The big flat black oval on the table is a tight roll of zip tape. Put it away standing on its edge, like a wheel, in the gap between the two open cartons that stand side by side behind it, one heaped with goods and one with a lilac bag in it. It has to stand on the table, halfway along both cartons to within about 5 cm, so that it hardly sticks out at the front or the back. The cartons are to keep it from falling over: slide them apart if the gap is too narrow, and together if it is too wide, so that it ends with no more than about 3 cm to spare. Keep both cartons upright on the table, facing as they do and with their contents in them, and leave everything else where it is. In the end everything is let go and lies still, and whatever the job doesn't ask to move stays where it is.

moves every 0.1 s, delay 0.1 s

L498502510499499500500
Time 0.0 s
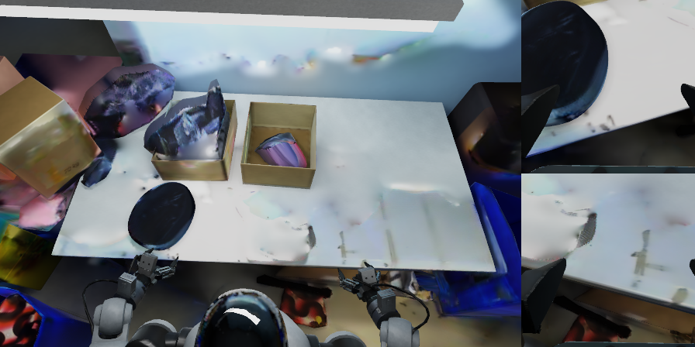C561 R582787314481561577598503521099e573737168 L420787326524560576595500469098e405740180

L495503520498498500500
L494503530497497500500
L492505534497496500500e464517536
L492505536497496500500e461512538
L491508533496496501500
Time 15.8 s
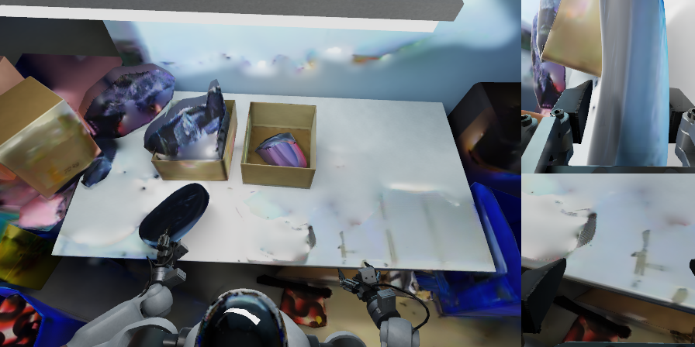C561 R582787314481561577598503521099e573737168 L423791352496541591556576468047e361724229

L533455520498493485490
L533456518498492485490
L533457517498493485490e477468591
L528456516497492487490e484466590
L528456516496490486490e496477581
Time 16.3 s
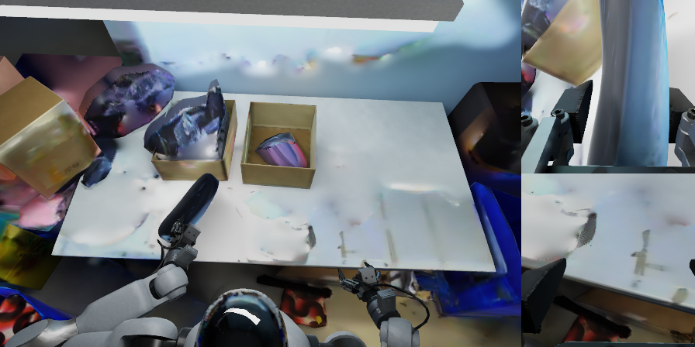C561 R582787314481561577598503521099e573737168 L439780357497553585577555468047e361727250

L531455516495489485490e505489575
L533453517494489484490e513499571
L535452518495490484490e519506564
L533454518496491485490e522508557
L528460518497491486490
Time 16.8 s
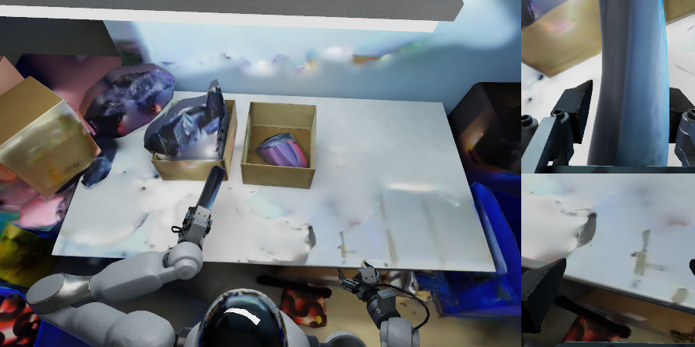C561 R582787314481561577598503521099e573737168 L455765360500568573593527475047e366723279

L523464518497490486490
L524465518497490486490
L523465518496491487490e510443539
L517471515498493490490e510460526
L512476513500494493490
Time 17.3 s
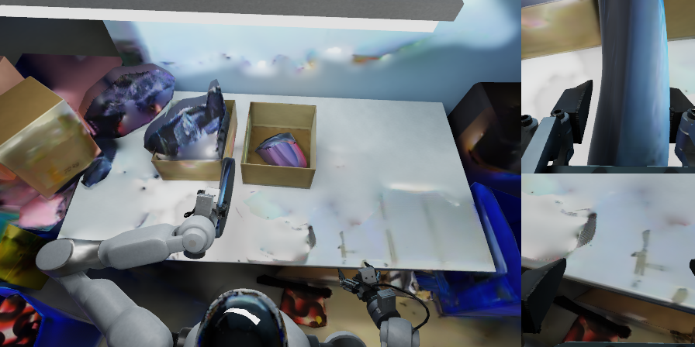C561 R582787314481561577598503521099e573737168 L469752365506576564599500490047e374710299

L505486508500496497490
L502490506
L498491505
L498492504
L499492504
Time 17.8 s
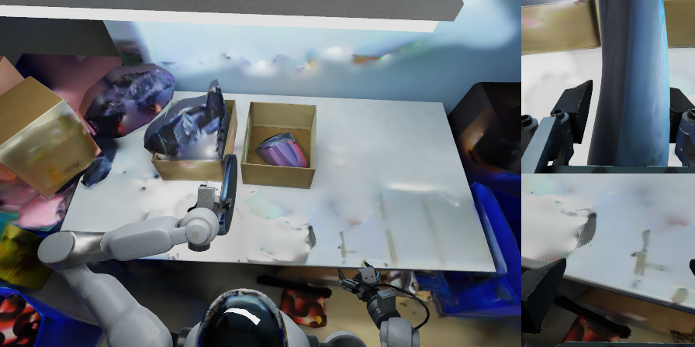C561 R582787314481561577598503521099e573737168 L470751366506577563600499492047e375707302

L499492504
L499494503
L499496502
L499498501
hold
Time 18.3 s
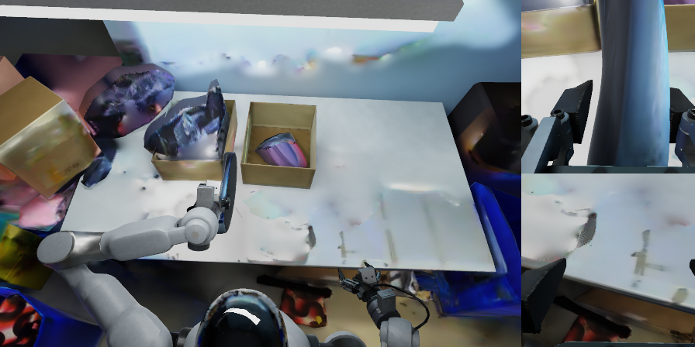C561 R582787314481561577598503521099e573737168 L470749367506576565600499492047e375707302

hold
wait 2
L501502506
L501503511
L501509523e502490505
L501514531500500500490e504488507
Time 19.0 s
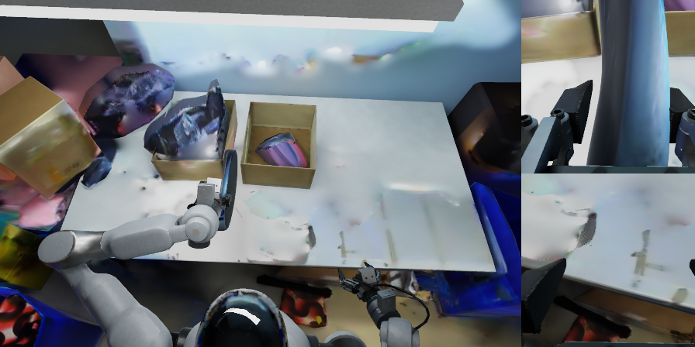C561 R582787314481561577598503521099e573737168 L471750371507576565600498491047e376706303

L499510526
L498509527
L501512531
L500512530500499500490e507494509
L498514530e507493509
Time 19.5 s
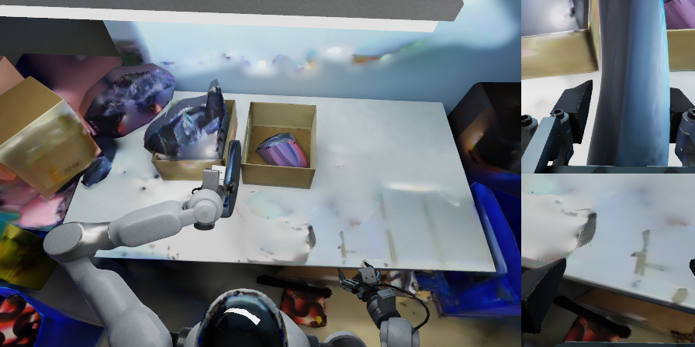C561 R582787314481561577598503521099e573737168 L472755386507575566600498491047e379704307

L500512534501499500490
L500510531
L498513530
L500515532500499500490
L499512530
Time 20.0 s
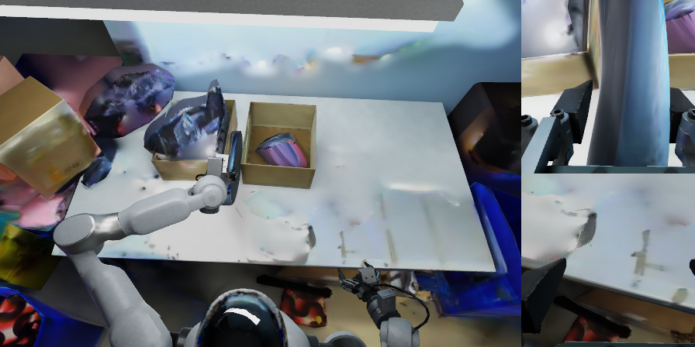C561 R582787314481561577598503521099e573737168 L475760401508574567600498491047e384704311

L497512531
L499513534500499500490
L500512531
L498513531501499500490
L499514533
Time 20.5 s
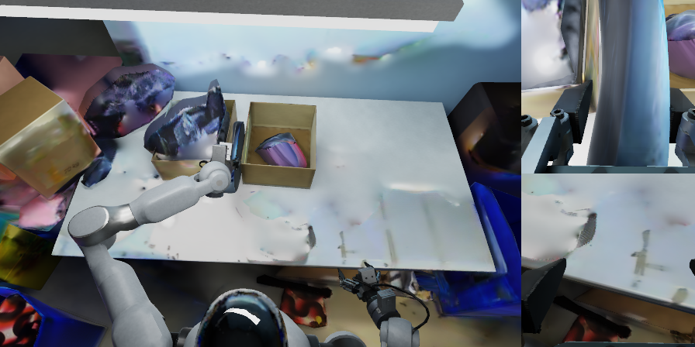C561 R582787314481561577598503521099e573737168 L476765418508572569600498490047e392706317

L499513529e515497511
L498512530e516496512
L498510535
L497508533501499500490
L496510532
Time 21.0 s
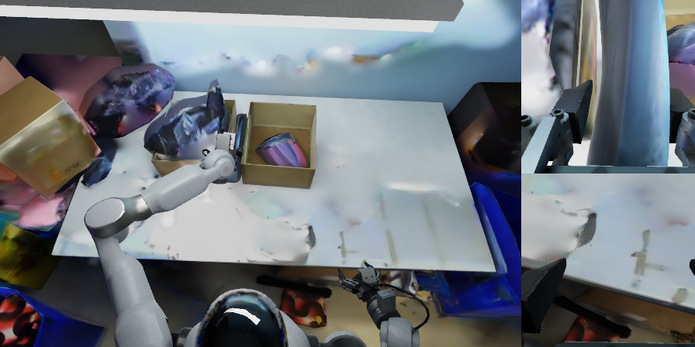C561 R582787314481561577598503521099e573737168 L478769432508572569599498490047e399706322

L497512532501498500490
L499511530
L497507518
L496507514
L497509514e510495506
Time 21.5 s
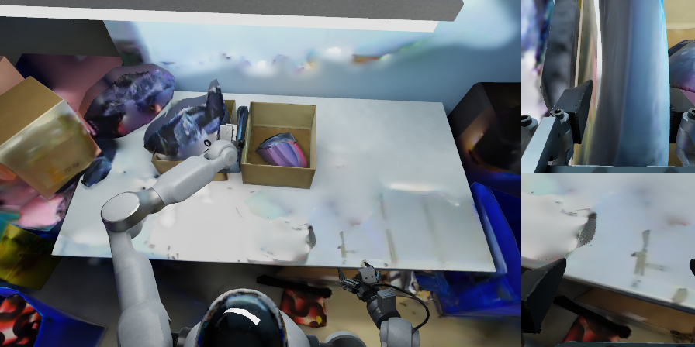C561 R582787314481561577598503521099e573737168 L478773443507571570600499491047e407707326

L500509514e511494506
L498506512
L497501511
L497503507
L499505503
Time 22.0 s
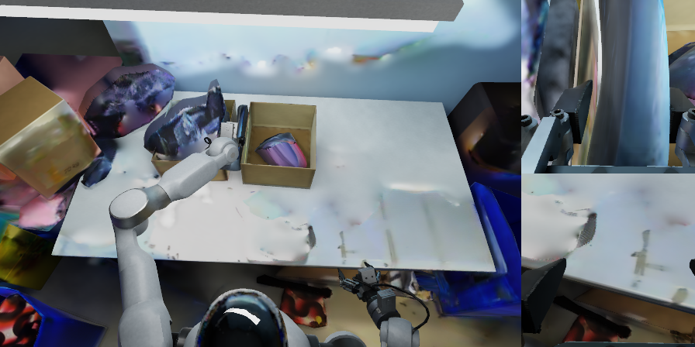C561 R582787314481561577598503521099e573737168 L478777448507572569600499491047e411707327

L499507501
L499508501
L499507501e502496501
L500505501e502495501
L500503501
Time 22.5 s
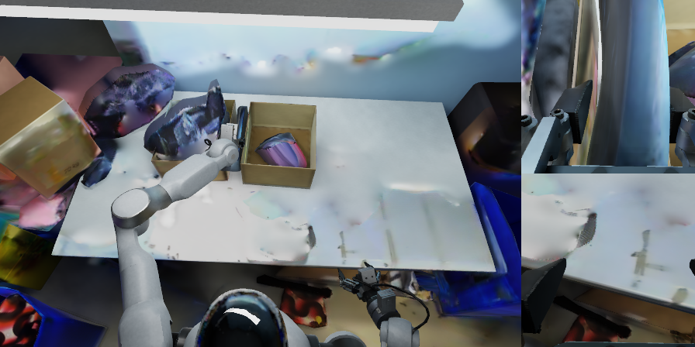C561 R582787314481561577598503521099e573737168 L478779448507571570600499491047e412707328

L499503501
L499502500
L499502500
L499503500
L499502500
L499502499
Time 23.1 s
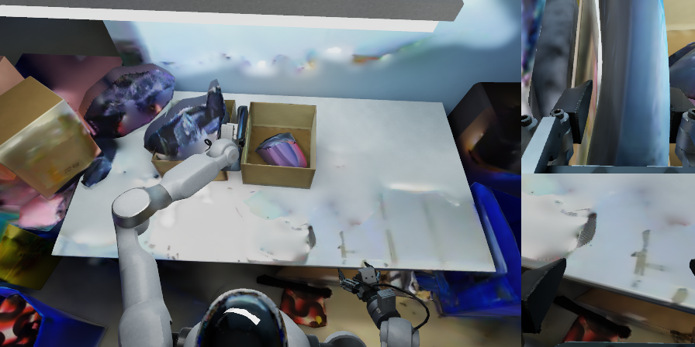C561 R582787314481561577598503521099e573737168 L478779448507571570600498492047e412706328

L500502499
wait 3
L500501500500500500514
L500500500500500500513
L500496498500500500514
L500494495500500500506
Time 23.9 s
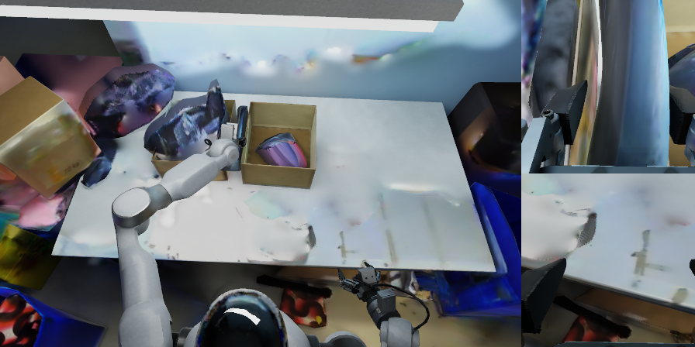C561 R582787314481561577598503521099e573737168 L478778448507571570600498492059e411705328

L500487490500501500511
L501481487500501500509
L501469481500501500521
L503462476499501500517
L503455473500501500525
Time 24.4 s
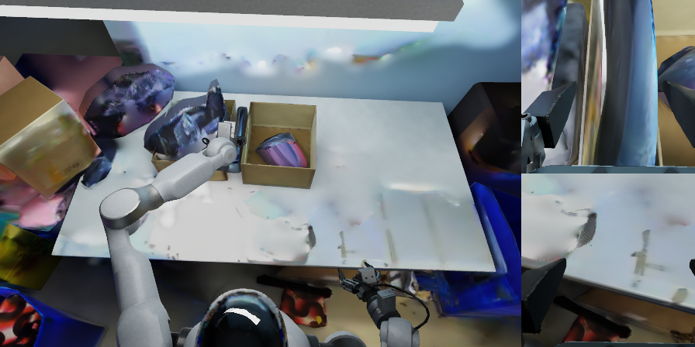C561 R582787314481561577598503521099e573737168 L476766442506571570600499493082e405700325

L504453471500502500516
L504453470500502500510
L503451471
L504459474
L502465479
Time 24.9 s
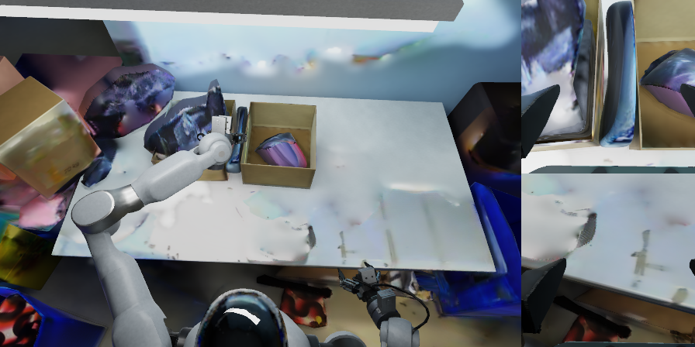C561 R582787314481561577598503521099e573737168 L475742429506571571600498492098e397691321

L502483487
L501495495
L501504498
L500504498e500496499
L500504498
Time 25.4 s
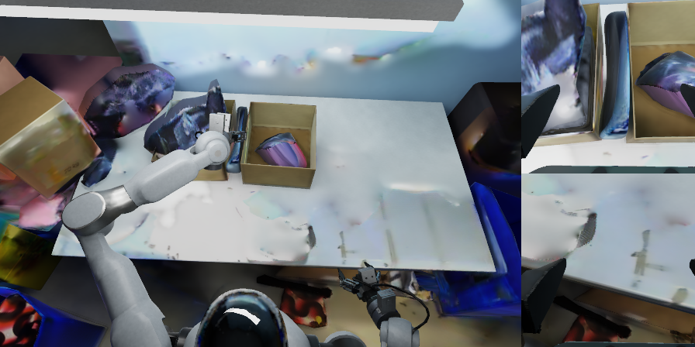C561 R582787314481561577598503521099e573737168 L476737425507571570600499492098e395688319

L500503499
L501502499
hold
hold
hold
hold
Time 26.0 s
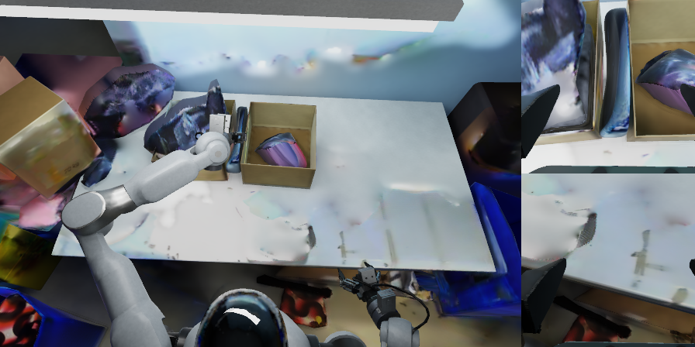C561 R582787314481561577598503521099e573737168 L476738425507571570600499491098e394687319

hold
hold
hold
hold
hold
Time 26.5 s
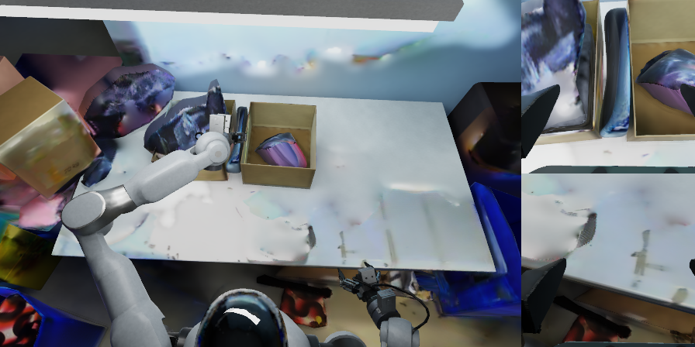C561 R582787314481561577598503521099e573737168 L476738425507571570600499491098e394687319

hold
hold
hold
hold
hold
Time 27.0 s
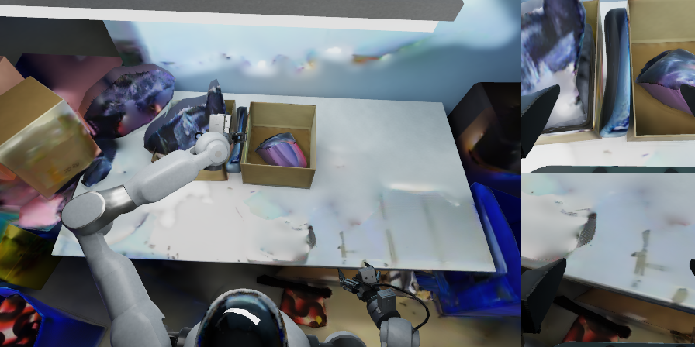C561 R582787314481561577598503521099e573737168 L476738425507571570600499491098e394687319

hold
hold
hold
hold
hold
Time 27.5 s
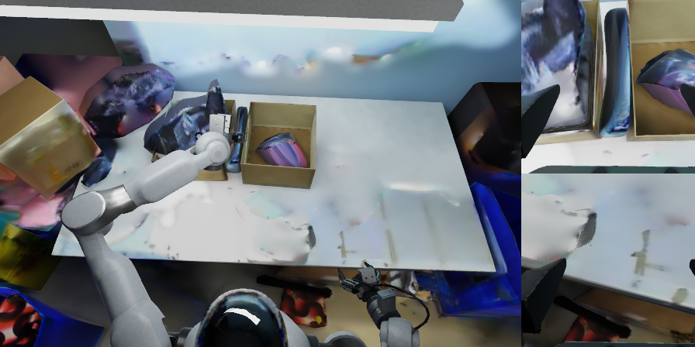C561 R582787314481561577598503521099e573737168 L476738425507571570600499491098e394687319

done
